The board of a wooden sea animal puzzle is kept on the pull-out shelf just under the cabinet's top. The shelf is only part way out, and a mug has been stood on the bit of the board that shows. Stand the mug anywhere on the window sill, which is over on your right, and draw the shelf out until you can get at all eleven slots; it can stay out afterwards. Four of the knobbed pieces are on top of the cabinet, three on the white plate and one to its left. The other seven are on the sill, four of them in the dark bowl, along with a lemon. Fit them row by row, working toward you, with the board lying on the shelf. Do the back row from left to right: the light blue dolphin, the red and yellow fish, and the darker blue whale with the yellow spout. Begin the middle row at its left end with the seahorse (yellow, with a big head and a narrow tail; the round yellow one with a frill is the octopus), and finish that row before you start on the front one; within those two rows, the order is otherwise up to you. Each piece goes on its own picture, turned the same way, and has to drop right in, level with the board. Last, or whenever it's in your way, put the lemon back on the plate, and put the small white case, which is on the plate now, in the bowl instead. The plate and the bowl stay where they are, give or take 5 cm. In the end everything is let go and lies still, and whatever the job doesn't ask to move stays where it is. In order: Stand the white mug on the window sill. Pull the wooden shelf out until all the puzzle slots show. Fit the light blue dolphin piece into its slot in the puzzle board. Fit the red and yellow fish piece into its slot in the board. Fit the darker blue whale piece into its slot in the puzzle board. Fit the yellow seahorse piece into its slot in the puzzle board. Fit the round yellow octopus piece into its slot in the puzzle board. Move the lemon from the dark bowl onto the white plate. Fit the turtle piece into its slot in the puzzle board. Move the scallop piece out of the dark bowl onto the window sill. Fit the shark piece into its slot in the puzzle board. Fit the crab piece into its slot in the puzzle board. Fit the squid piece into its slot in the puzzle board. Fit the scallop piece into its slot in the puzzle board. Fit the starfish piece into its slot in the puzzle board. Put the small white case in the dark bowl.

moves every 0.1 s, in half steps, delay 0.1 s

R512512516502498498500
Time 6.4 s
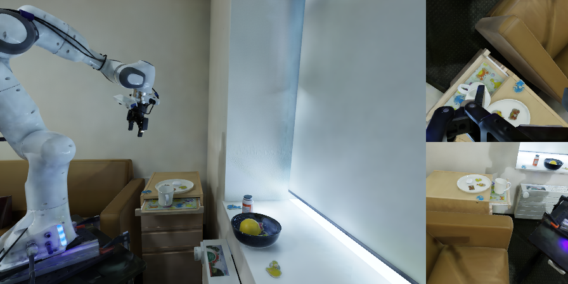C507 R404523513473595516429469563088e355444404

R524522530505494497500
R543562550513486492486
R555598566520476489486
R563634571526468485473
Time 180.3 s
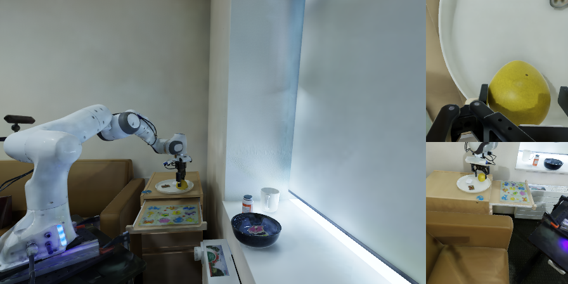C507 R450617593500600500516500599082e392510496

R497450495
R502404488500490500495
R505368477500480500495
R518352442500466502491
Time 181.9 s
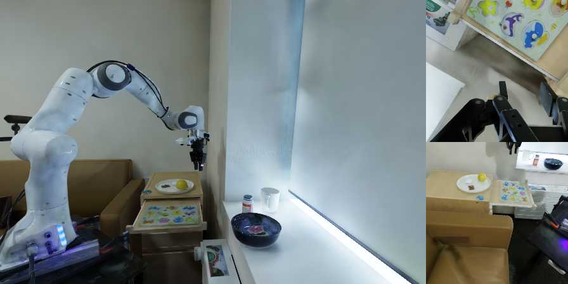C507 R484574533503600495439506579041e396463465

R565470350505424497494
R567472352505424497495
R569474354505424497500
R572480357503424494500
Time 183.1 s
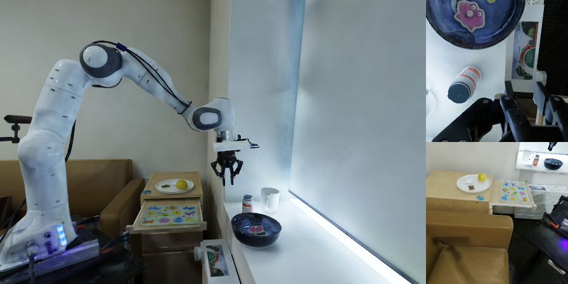C507 R519571458506600495401505486031e407458440

R620594393503440494500
R621602398503444492500
R621604402503448492500
R610598418503454492500
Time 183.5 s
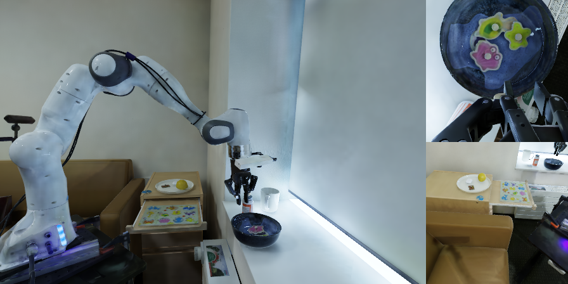C507 R532585435507600495410504457031e420467435

R602590431503462492500
R584578463505472493500
R566570491507480493500
R551548509507488493500
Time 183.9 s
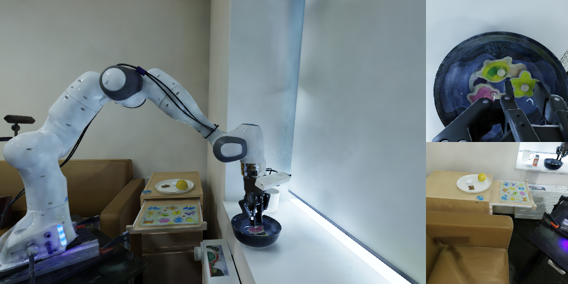C507 R541596424507600494417503444031e429477431

R540530518507492491500
R534514517507494491500
R530506514507494491500
R529506512507494493500
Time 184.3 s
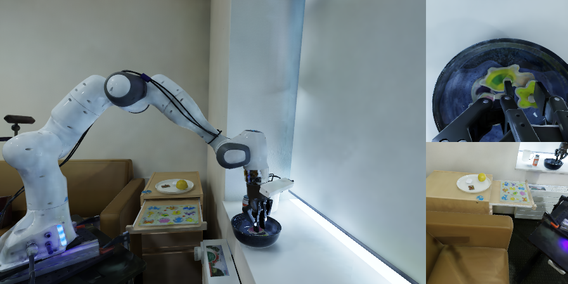C507 R543599425507600494418503443031e432480431

R527506512507496493500
R521508509507496495500
R514508504505498497500
R508506501
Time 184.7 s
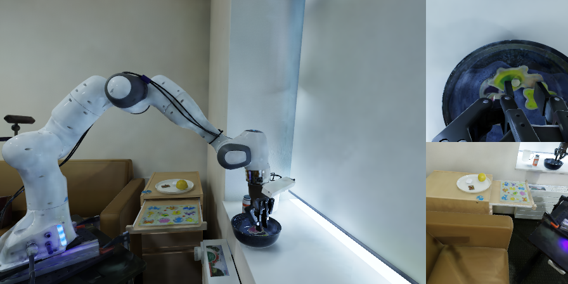C507 R545599426510599497419506442031e432481430

R504502501
hold
hold
hold
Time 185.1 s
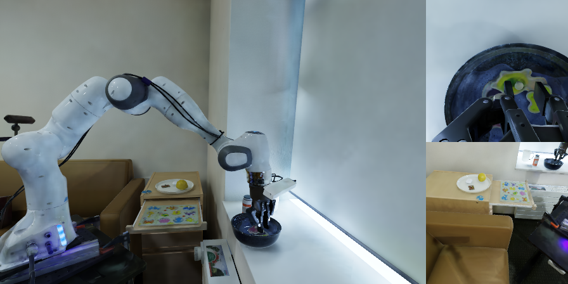C507 R546600426510599498419507441031e433482430

hold
hold
R496500499
hold
R496500499
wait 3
R496500499
R496500499
R496500499
hold
R493506505496500501500
R488514511494500501500
R488524511494500501500
R493532507492502501500
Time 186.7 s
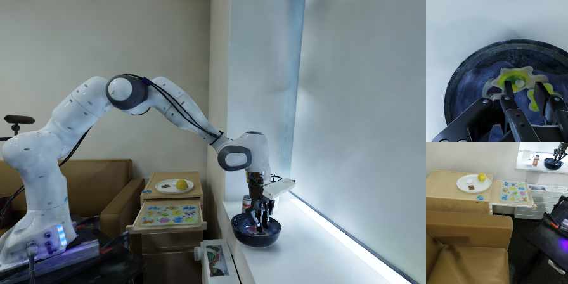C507 R545602428509600498420507441031e433482431

R500534498492502501500
R505532493492502499500
R512526489492502497500
R516522490493502495500
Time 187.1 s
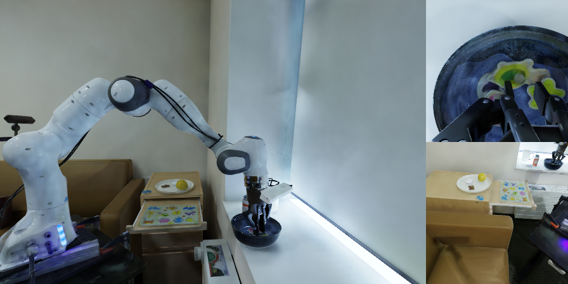C507 R543606429507600497419504441031e434484432

R517516490493502495500
R517512492493502495500
R517508492495502495500
R517506492495502495500
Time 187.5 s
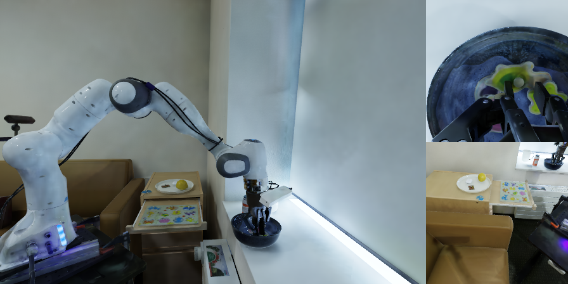C507 R543608429508600497419505441031e434485432

R517504492494502497500
R517504492494502497500
R517502492494502497500
R515502492494502497500
R513502494494500497469
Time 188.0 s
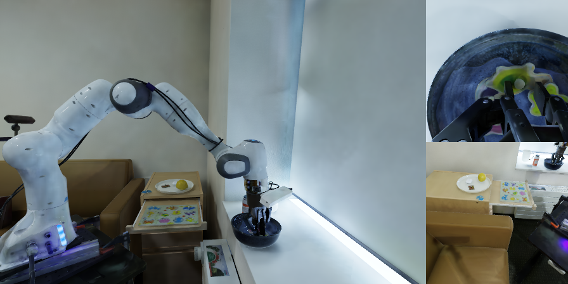C507 R544608428508600497419505441031e434485432

R511502495496500497469
R506502499498500498471
R504502501498500498481
R500500500498500500489
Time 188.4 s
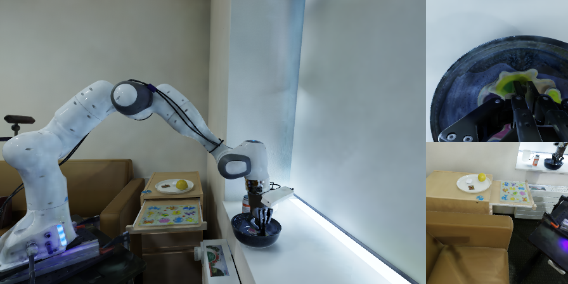C507 R545609428509599495419504442011e435486432

R498500500500500500489
R498500500500500500489
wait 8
R498496500
R498490500
R498466500
R496440501502502500490
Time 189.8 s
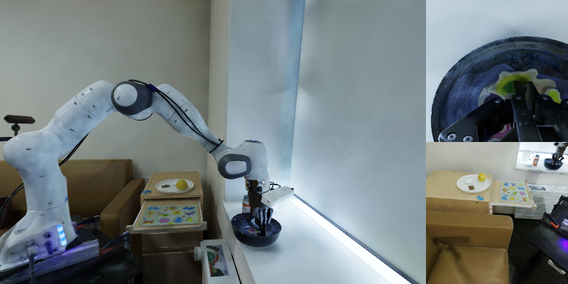C507 R545609428510599494419504442011e435486433

R477400519502510500490
R457366536504518503490
R410370568505524507490
R372384593505528509490
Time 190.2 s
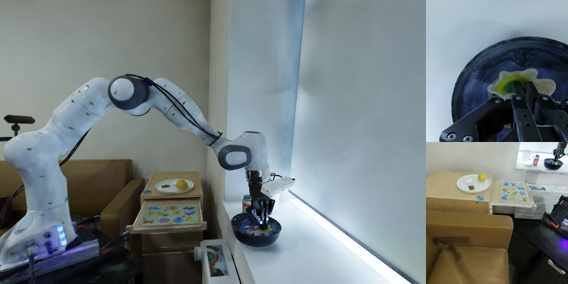C507 R546598430512599494416507446011e431481433

R342422609505532509490
R325452615507536509490
R319476612507538509490
R323488609505540507490
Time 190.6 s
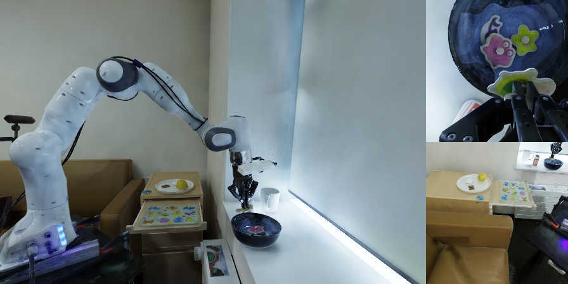C507 R527587450507600496407505463011e418466439

R330494606505540505490
R334498604506542503490
R338498605506544503490
R340498603506544503490
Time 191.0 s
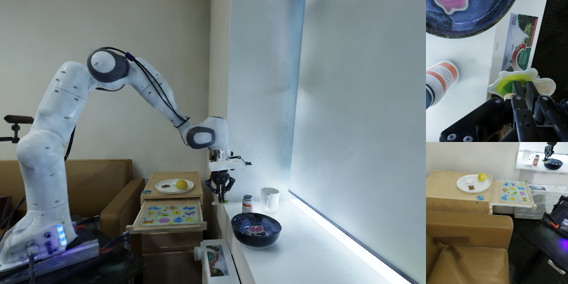C507 R508589466504600497402504482011e409459443

R345502602504544503490
R347506602504544503490
R349514600504544503490
R351520600506544503490
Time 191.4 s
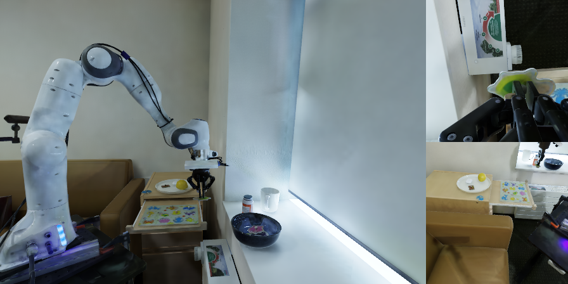C507 R486592484502600498400502505011e400455446

R353530599506542503490
R355538599506542503490
R360552596505542505490
R366566594505540505490
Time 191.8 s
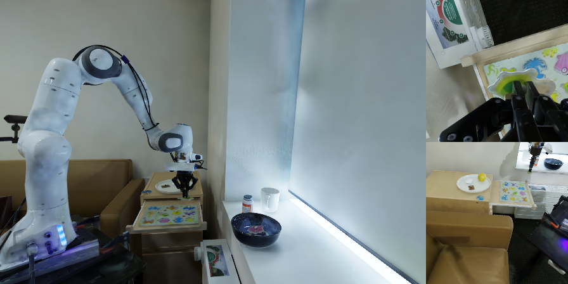C507 R463599502501600499404501528011e394455452

R375584590503538505490
R381598587503536505490
R397598577501530504490
R410594568501526504490
